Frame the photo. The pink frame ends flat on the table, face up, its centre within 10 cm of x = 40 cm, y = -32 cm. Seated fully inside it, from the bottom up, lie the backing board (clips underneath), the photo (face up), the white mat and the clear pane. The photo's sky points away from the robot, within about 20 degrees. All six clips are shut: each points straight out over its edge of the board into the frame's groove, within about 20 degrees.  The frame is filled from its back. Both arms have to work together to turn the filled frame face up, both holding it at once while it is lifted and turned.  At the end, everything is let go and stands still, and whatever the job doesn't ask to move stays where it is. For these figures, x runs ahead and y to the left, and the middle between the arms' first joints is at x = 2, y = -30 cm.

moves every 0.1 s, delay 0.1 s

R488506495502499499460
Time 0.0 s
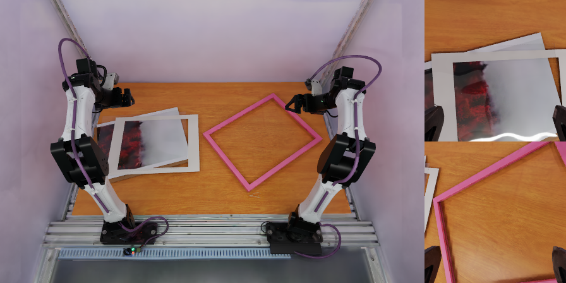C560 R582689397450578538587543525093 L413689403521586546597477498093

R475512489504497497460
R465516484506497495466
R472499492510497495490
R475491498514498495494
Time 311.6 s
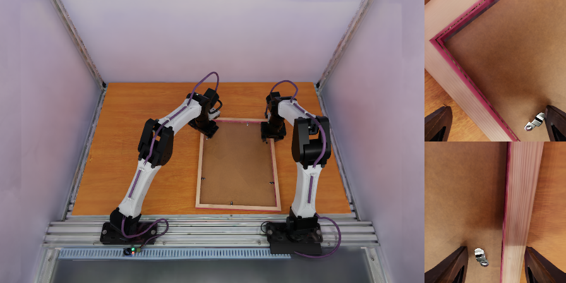C560 R566739390500600498600500496046 L492739401507599510581500441078

L501504499
L501504499
L501503499
L501503499
L501503499
R501502499 L502504499500500501508
R501503499 L502503498500500501508
R501503499 L503503498499500500505
R501503500 L505504497
R501503499 L505504497
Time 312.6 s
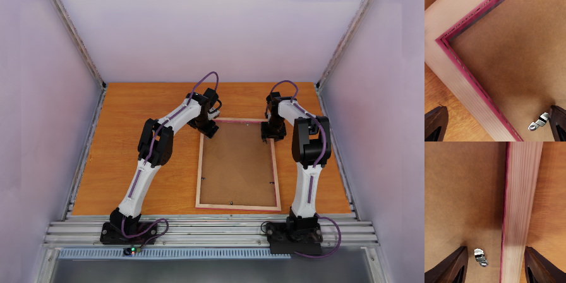C560 R566739390500600498600500496046 L492739401506599510581501442085

R501503499 L505504497
R501503499 L505504497
R501503500 L505504497
R501503500 L505504497
R501503500 L505503497
R501503499 L505504497
R501503499 L505504497
R501503500 L505503497
R501503500 L505503497
R501503500 L505504497
R501503499 L505499497
R501503499 L505495497
R501503500 L505495497
R501503500 L505496497
R501503499 L505499497
R501503499 L505501498
R501503499 L505503497
R501503500 L505504497
R501503499 L505504497
R501503499 L505504497
R501503499 L505504497
R501503499 L505504497
R501503499 L504504497
R501503499 L504504497
R501503499 L504503497
R501503499 L504503497
R501503499 L504503497
R501503499 L504503497
R501503499 L504503497
R501503499 L504503497
R501503500 L504503497
R501503499 L504503497
R501503499 L504503497
R501503499 L504498497
R501503500 L504493497
R501503499 L504489497
R501503499 L503484497
R501503499 L499486499
R501503500 L494488500
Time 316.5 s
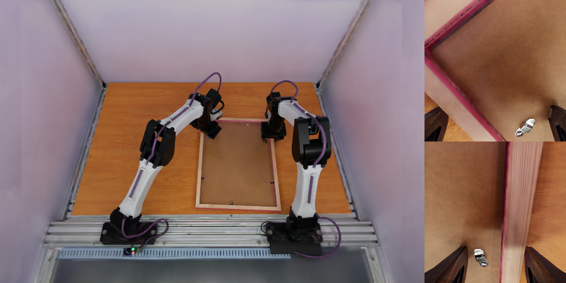C560 R566740390500600498600500496046 L495740400508599510580499440085

R501503499 L493491501
R501503499 L493494501
R501503499 L493495501
R501503499 L492497500
R501503499 L492500499
R501503500 L492501500
R501503499 L492502500
R501503499 L492502499
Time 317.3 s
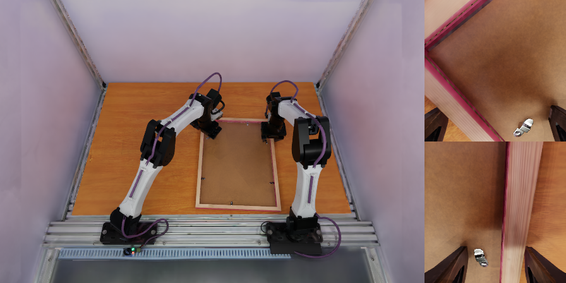C560 R566740390500600498600500496046 L495740400508599510580499440085

R501503500 L492502500
R501503499 L492502500
R501503500 L492502499
R501503499 L492502499
R501503499 L492502500
R501503500 L492502500
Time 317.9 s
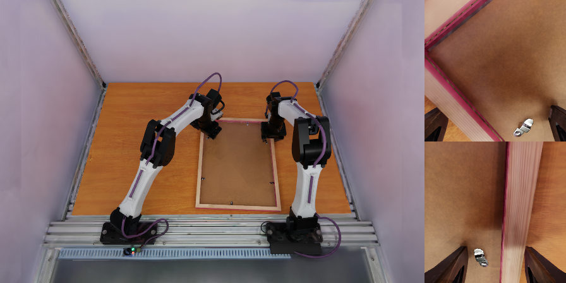C560 R566740390500600498600500496046 L495740400508599510580499440085

R501503499 L492502499
R501503500 L492502500
R501503499 L492502499
R501503499 L492502500
R501503500 L492502499
R501503499 L492502500
R502502499500501500473 L493502499500498502487
R504502499500501500473 L493502498500498502487
R505502499500500500481 L494502497500498502489
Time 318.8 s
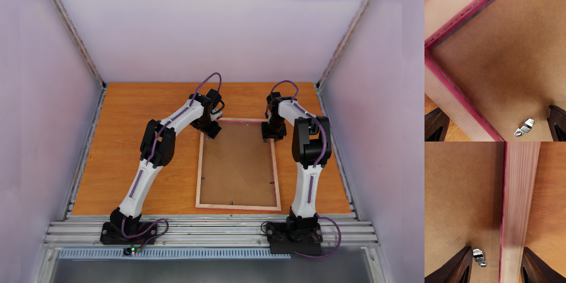C560 R568739391500600498600500495032 L495740400508599510581499441079

R499502499500499500494 L496501495
R499502499500499500495 L496501495
R500502499500499500495 L496502495
R499502499500499500505 L496501495
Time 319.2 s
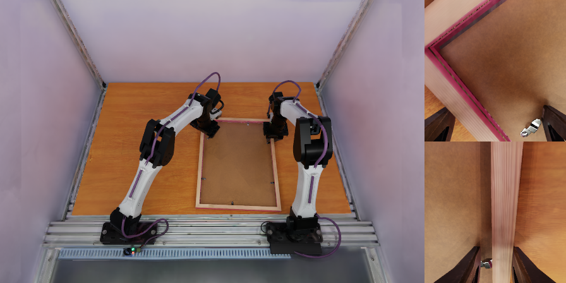C560 R569739391500600498600500495025 L494740401508599511582500442074

R499502499 L496501495
R499502499 L496501495
R499502499 L496501495
R499502499 L496501495
R499502499 L496501495
R499502499 L496502495
R499502499 L496502495
R499502499 L496501495
R499502499 L496501495
R499502499 L496501495
R499502499 L496501495
R499502499 L496501495
R499502499 L496501495499506502500
R499502499 L496501495499511502500
R499502499 L496501495499510502500
R499502499 L496501495499510502500
R499502499 L496501495499509501500
R499502499 L497501495499509501500
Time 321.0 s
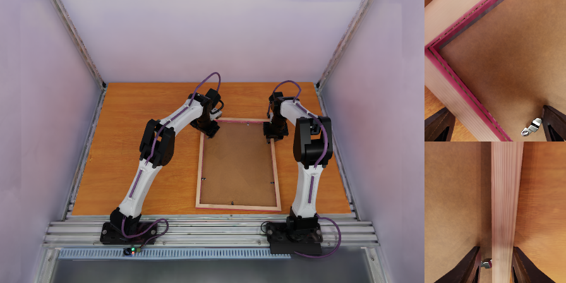C560 R569739391500600498600500496024 L494740401508599511581500441073

R499502499 L497501495499508501500
R499502499 L497501495499508501500
R499502499 L497501495499508501500
R499502499 L497501495499507501500
R499502499 L497501495499507501500
R499502499 L497501495499507501500
R499502499 L497501495499507501500
R499502499 L497501495499507501500
R499502499 L497501495499507501500
R499502499 L497501495499507501500
R499502499 L497501495499507501500
R499502499 L495501497499507501472
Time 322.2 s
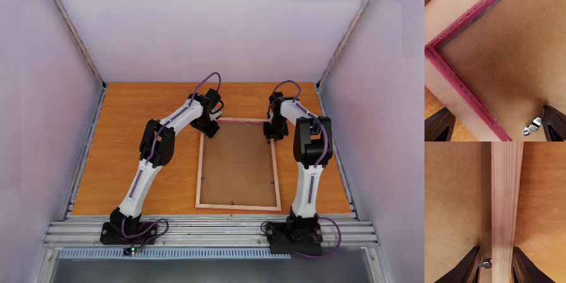C560 R569739391500600498600500496024 L494740401508599510580500440073

R499502499 L493501500499507501472
R499502499 L492502500499510502478
R499502499 L496502496499512502500
R499502499 L495502497499512502500
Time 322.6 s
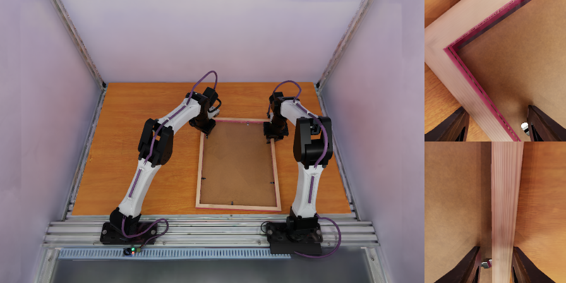C560 R569739390499600498600500495024 L492740403508599511583500444050

R499502499 L495502498499512502500
R499502499 L495502498499512502506
R499502499 L495502498499512502500
R499502499 L495502498499512502500
R499502499 L495502498499512502500
R499502499 L495502498499512502500
R499502499 L495502498499512502500
R499502499 L495502498499512502500
R499502499 L495502498499511502500
R499502499 L495502498499511502500
R499502499 L495502498499511502500
R499502499 L495502498499511502500
R499502499 L495502498499511502500
R499502499 L495502498499511502500
R500501500500500500514 L497501499499511502514
R501500501500500500508 L499499501499511502507
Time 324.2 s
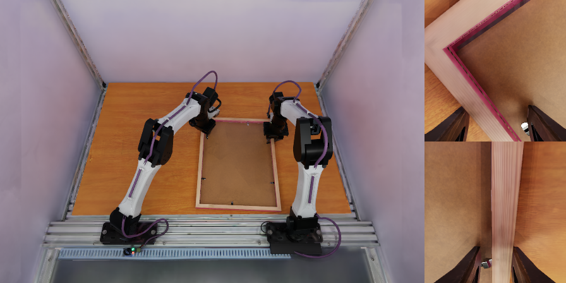C560 R569739390499600498600500495025 L492740403508599511582500442051

R500491501500500500505 L499490500498510502500
R496482501 L497481498498505502500
R497473501 L496473497498504502500
R497464503 L497464497499503501500
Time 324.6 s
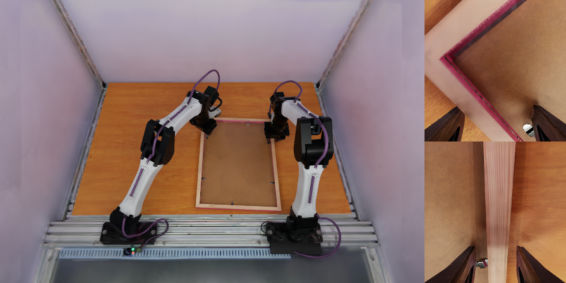C560 R570739390500600497600500495033 L493740404507599510578500437057

R495466503501488500500 L497465495500493499500
R494470504502476500500 L497468492500483498500
R493476501503466501500 L494474489499473498500
R492478501503460501500 L493474488499467497500
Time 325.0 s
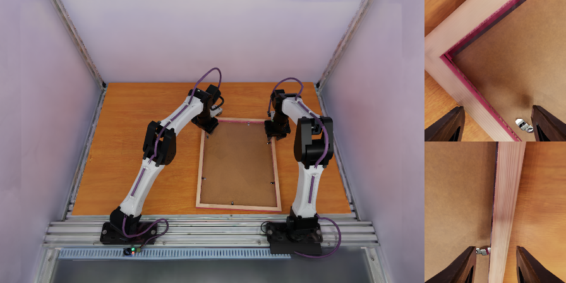C560 R570736390500600495600500505033 L494738403507599509581499441057

R490479502504457501500 L494474488499463497500
R489478502504456501500 L494474488499462496500
R489478501504455501500 L495471492500461496500
R489479500504455501500 L495466496503461495500
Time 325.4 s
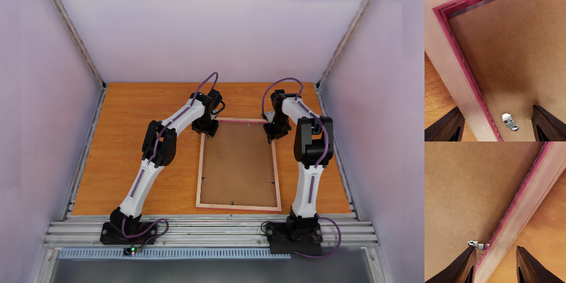C560 R570736390500600495592502540033 L494740398505600505595497468057

R487479500504454501500 L495466500504470496500
R487479499504454502500 L495466502505480497500
R487478500504454502500 L495465506506488497500
R487477500504454502500 L494465506506493498500
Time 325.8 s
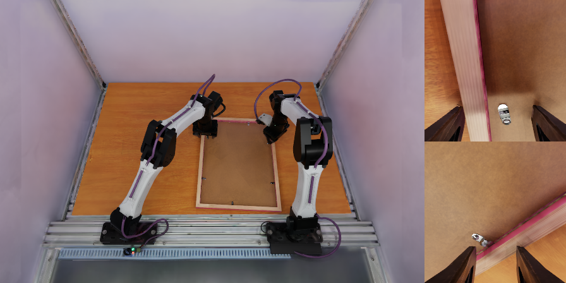C560 R569736389501600494569504572033 L495740395505600504600496492057

R487477501505454502500 L493465507506495498500
R486477500505454502500 L493465507506496498500
R486478500504454502500 L493466507506497498500
R486478501505454502500 L494467508506498498500
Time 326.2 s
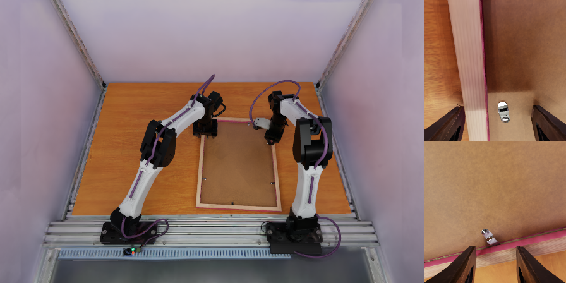C560 R568736388501600494535505593033 L495739395505600505600495496057

R486479501505454502500 L495474506505499499500
R486479500504454503500 L495486504
R488478501504466502500 L495497502
R489478502505477502500 L495504501
